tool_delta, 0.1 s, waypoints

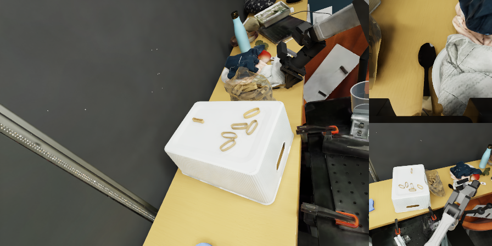R 216 570 713, -72 65 24, 32 1 95, 34. Camera 582, -32 58 75, 88 48 0

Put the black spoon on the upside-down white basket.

R496498502501500501466
